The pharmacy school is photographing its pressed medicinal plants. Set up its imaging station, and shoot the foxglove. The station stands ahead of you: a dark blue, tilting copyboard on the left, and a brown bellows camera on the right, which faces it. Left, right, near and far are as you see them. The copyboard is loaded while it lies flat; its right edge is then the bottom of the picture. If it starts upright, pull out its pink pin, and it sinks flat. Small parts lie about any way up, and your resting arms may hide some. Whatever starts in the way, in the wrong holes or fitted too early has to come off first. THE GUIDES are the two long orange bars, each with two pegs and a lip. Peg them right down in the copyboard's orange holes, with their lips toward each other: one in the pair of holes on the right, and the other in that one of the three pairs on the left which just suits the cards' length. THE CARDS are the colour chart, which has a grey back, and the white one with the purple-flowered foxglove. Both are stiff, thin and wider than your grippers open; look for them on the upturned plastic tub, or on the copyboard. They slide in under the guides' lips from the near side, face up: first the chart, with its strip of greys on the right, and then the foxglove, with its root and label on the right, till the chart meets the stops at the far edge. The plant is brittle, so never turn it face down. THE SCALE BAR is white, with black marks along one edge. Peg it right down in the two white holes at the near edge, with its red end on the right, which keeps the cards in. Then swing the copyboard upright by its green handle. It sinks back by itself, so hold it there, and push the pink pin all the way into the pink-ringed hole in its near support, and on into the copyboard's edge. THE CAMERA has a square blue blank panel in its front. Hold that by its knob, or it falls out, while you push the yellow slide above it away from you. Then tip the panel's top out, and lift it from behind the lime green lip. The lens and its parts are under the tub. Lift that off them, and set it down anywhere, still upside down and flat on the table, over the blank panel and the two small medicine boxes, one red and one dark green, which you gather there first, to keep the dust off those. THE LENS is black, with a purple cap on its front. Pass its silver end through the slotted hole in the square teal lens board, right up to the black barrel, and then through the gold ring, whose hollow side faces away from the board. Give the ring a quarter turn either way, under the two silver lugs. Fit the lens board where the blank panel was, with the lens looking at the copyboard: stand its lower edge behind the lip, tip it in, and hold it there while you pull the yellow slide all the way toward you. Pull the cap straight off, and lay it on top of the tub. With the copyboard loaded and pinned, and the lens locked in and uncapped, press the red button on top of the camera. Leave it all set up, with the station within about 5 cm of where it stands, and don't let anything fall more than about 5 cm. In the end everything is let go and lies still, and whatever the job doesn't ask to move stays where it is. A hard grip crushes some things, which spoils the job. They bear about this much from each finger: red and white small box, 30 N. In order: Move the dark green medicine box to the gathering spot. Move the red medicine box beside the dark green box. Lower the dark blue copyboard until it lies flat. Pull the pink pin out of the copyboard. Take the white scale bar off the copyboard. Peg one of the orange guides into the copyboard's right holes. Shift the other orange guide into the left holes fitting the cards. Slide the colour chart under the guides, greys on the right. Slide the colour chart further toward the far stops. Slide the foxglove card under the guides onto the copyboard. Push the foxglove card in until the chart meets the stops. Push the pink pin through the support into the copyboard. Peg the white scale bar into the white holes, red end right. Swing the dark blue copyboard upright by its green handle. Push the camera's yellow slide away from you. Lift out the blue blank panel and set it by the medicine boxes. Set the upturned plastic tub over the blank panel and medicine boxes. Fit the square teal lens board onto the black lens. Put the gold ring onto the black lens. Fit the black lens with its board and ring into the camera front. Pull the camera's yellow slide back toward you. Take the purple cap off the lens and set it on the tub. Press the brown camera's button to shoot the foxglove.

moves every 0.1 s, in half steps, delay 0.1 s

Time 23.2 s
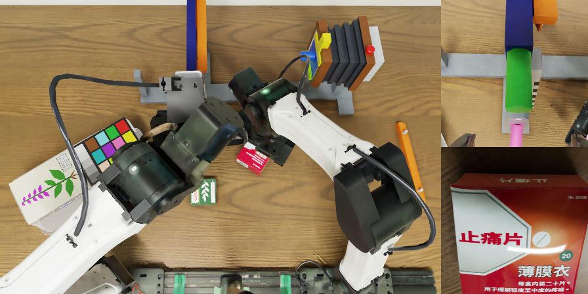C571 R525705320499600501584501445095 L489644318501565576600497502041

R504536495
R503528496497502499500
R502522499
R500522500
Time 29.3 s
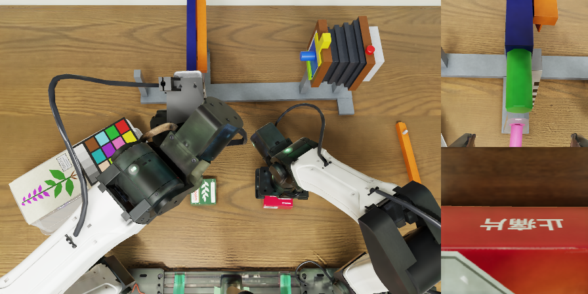C571 R537717296500600499600500496068 L489644318501565576600497502041

R492498498503492501500
R492498498503492501500
R492498498501494502500
R492498498
R494498497
R494498497
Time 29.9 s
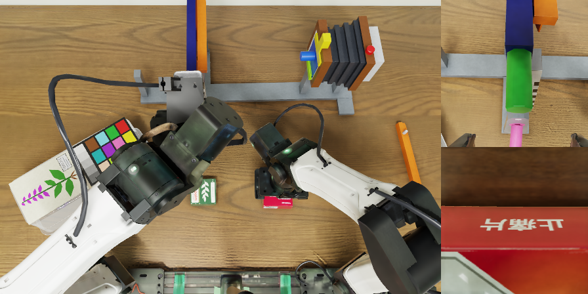C571 R537717296500600499600499497068 L489644318501565576600497502041

R494498497501498502516
R494498497501498502516
R497496499500498500509
R499496503
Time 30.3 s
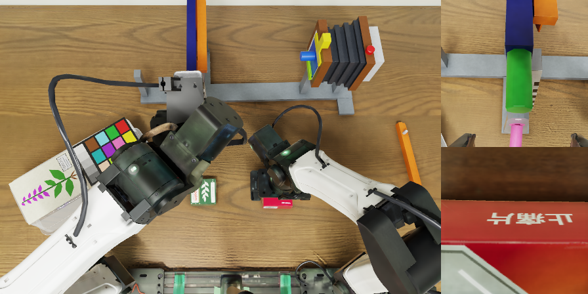C571 R536717296500600499600500499083 L489644318501565576600497502041

R499496503
R499496503
R499496503
R499496503
R497496504
R497496504
R498496505
R498496505
R497496506
R498496505
R498496505
R499498503
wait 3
R493488513505500504500
R485478524510500506500
